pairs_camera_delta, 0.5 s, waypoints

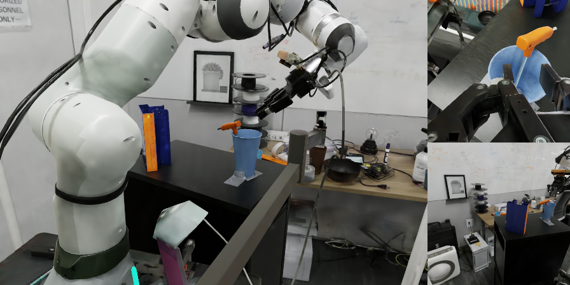R 136 -85 994, -78 60 15, -6 -31 95, 34. Camera 455, 0 -94 -34

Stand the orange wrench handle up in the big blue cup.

position x=-2 y=-1 z=+1 rotation rx=+0.5 ry=+0.2 rz=+0.5 grip=-1
